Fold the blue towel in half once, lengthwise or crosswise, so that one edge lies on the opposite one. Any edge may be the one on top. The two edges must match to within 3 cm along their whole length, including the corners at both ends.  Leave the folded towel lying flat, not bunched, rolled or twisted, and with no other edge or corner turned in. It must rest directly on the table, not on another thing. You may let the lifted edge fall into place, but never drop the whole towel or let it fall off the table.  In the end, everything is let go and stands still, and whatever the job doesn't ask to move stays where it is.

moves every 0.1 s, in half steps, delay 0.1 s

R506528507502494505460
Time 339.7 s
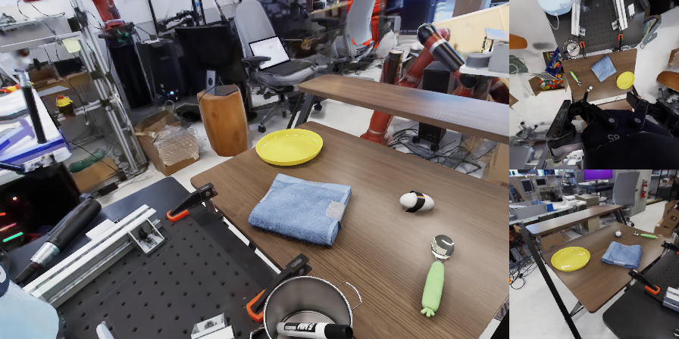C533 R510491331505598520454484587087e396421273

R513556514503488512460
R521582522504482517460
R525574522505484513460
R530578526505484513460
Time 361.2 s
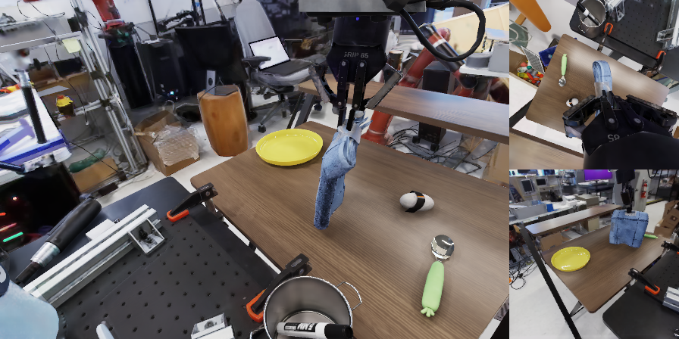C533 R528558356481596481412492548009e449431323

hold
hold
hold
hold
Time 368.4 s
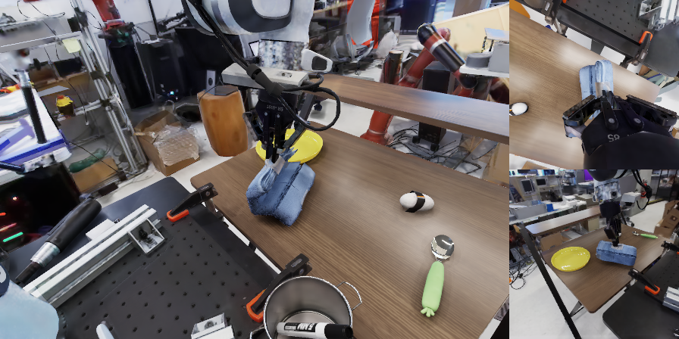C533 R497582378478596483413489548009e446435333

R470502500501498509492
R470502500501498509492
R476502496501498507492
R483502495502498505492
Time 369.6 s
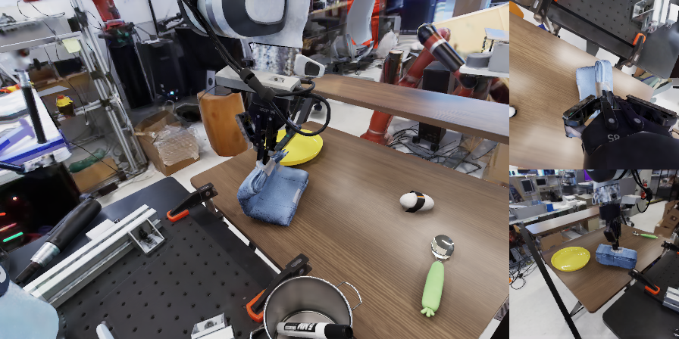C533 R493583378475595484413485547009e446435334

R498496499
R500496500
R500496500
hold
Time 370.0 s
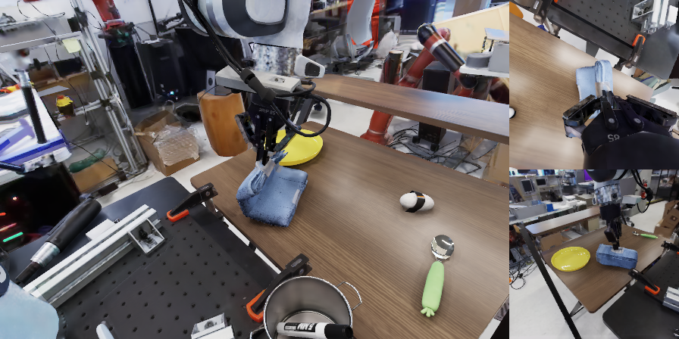C533 R492583378474595484413485547009e446435333

hold
hold
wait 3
R517506492507500514492
R531510483516500529492
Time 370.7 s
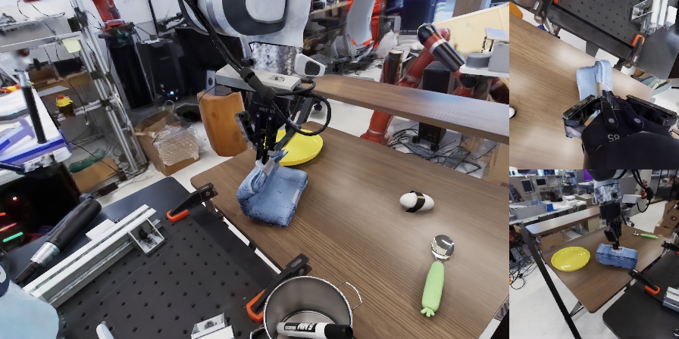C533 R492582378473595484413483547009e447436332

R550518476524500541492
R567528477526500546492
R569544482527500549492
R560556491525498548492
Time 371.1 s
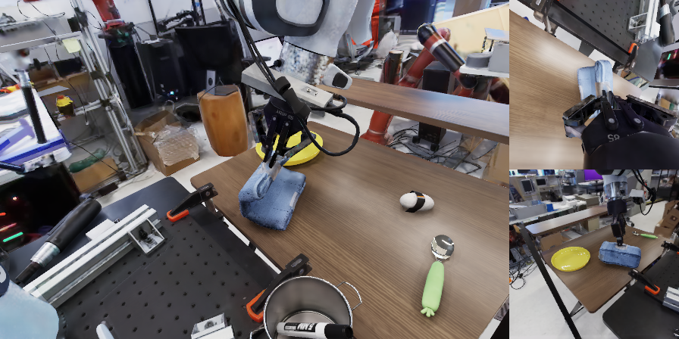C533 R498582372452588497420459544009e456439329

R544554504517498536492
R535558511515498531492
R527554514514496528492
R525548513514496528492
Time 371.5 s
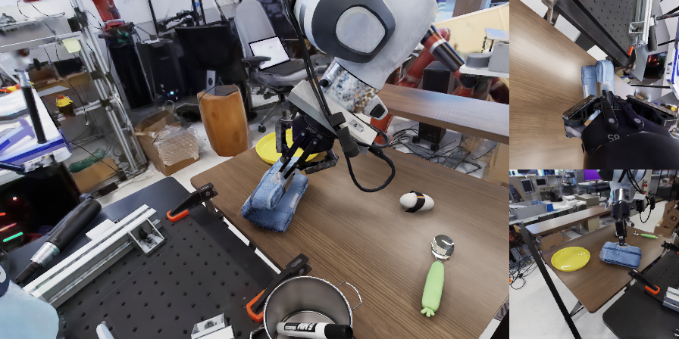C533 R502587370437578505430441539009e468449328

R527544509511498524492
R525542507509500519492
R524542506506500516492
R519542506505500513492
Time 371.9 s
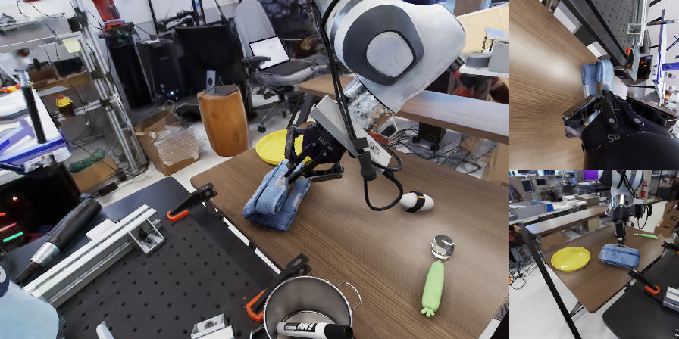C533 R504590370429570509436431535009e475456327

R517540505505498513492
R515540505503498512492
R513534506502500510492
R511530505
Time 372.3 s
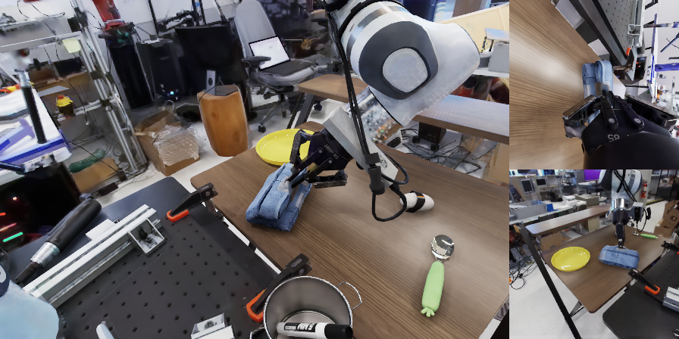C533 R505592370425565511440426532009e478461327

R508526506
R508522506
R507522505
R507522503
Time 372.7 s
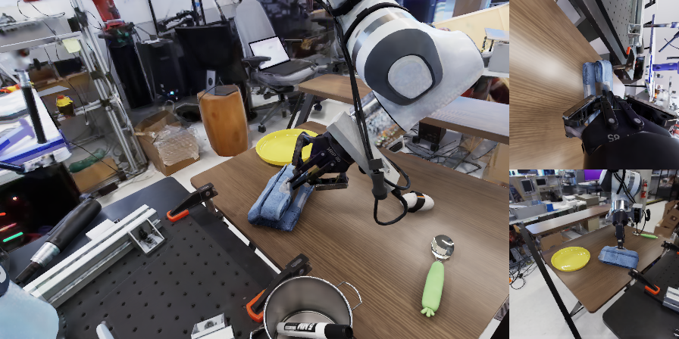C533 R505593370425565512441426532009e479464327

R506522502
R504516502
R503510499
hold
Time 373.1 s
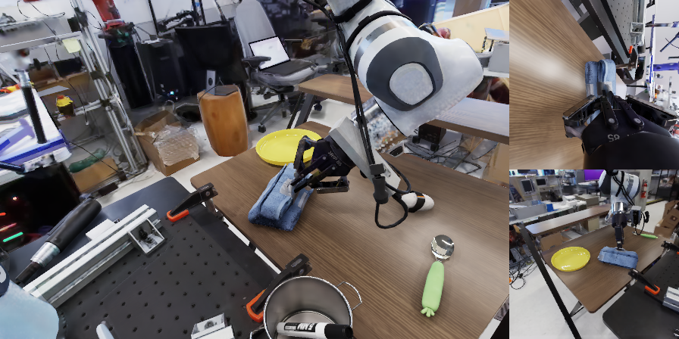C533 R506595371424564512442425532009e480466327

hold
R501496498
R501496498
R499496497
R499496497
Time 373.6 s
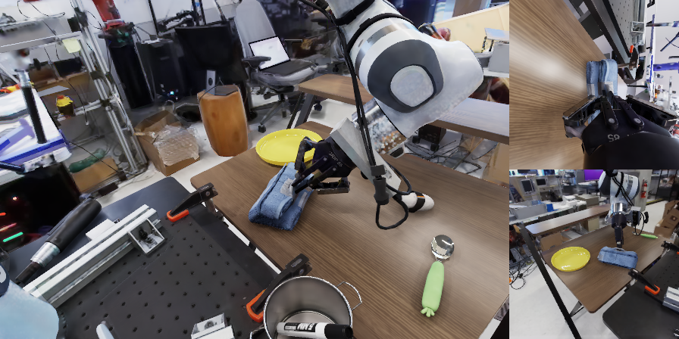C533 R506596371424564512442425532009e480467327

R499496497
R499496497
R499496497
R499496497
R500498496498498499522
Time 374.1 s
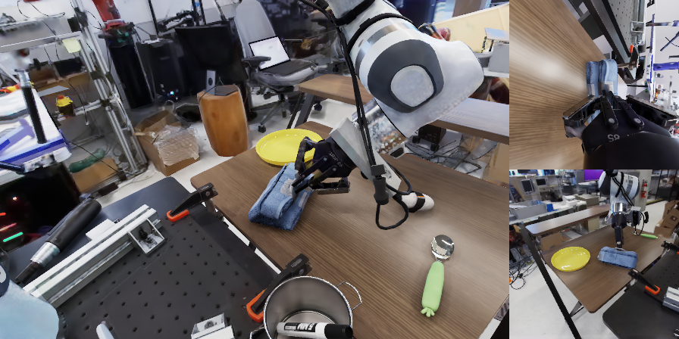C533 R506596371424564512442425532009e480467327

R502500494498498499522
R514498487499498497521
R527496479499498497512
R542480468498498495519
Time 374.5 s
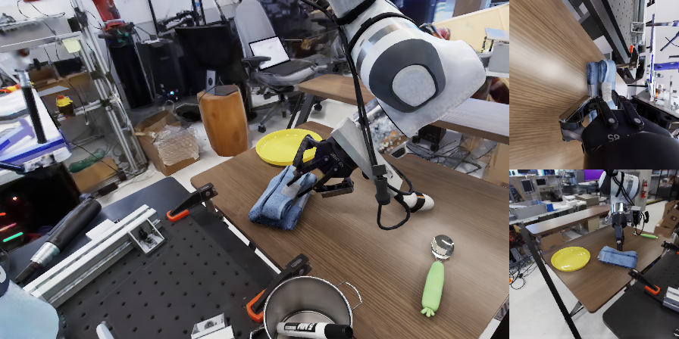C533 R507595370424564512442426533031e481466327

R554466460497498492515
R564436453496496489540
R571410448494496489540
R565384450492496488539
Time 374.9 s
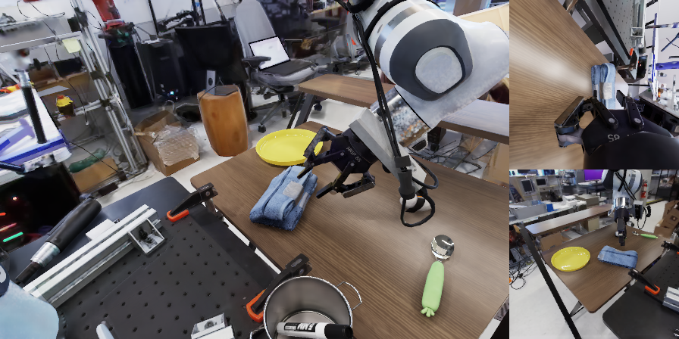C533 R516588364427567511439429534057e480463325

R558370456492496488530
R535406469493498491522
R517446481496498494513
R501486487497496497505
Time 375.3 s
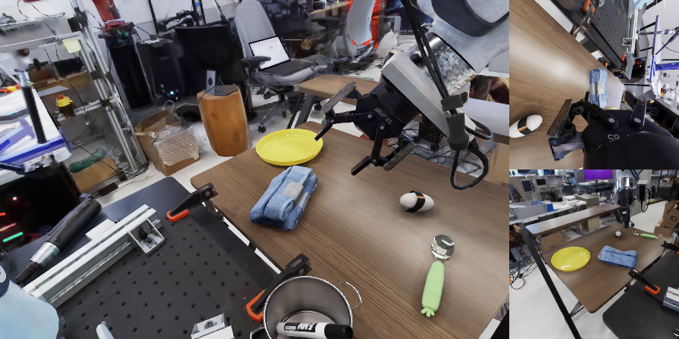C533 R524571360431572510435433536087e478456322

R492508488
R490514487
R493514491
R496510494
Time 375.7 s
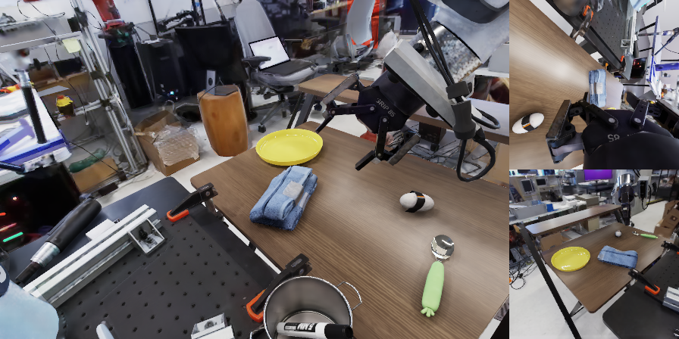C533 R523571359430571508435433536087e477455321

R500508500
R503506503
R505504504
R506504502
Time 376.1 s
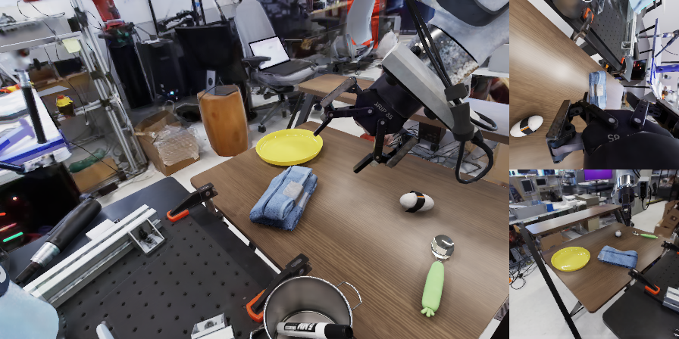C533 R523572359430572507435433536087e477455321

R504504500
hold
hold
hold
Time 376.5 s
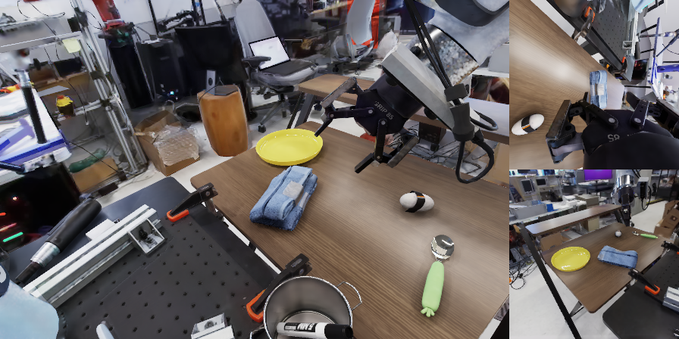C533 R523572359431572507434434536087e477455321

hold
hold
hold
hold
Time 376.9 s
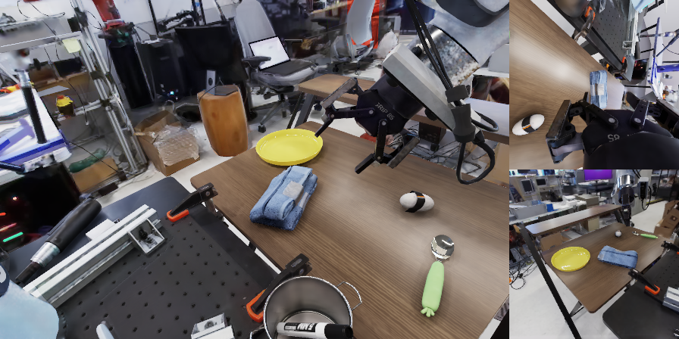C533 R523572359431572507434433536087e477455321

hold
hold
hold
hold
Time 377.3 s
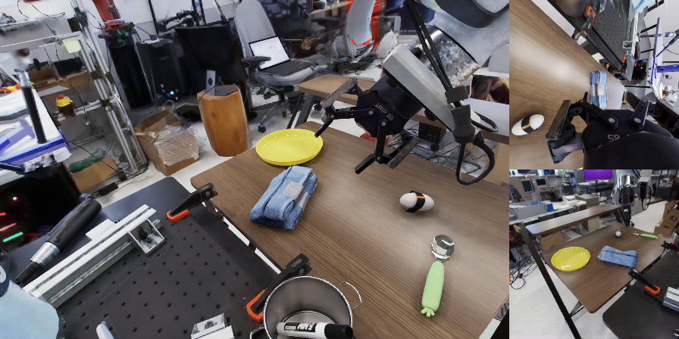C533 R523572359431572507434433535087e477455321

hold
hold
hold
hold
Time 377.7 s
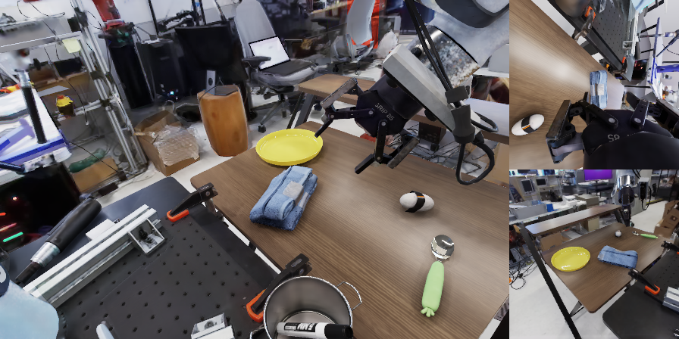C533 R523572359431572507434433535087e477455321

hold
hold
hold
hold
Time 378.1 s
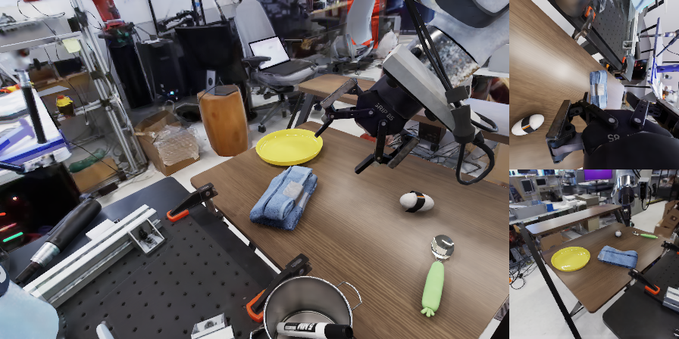C533 R523572359431572507434433535087e477455321

done
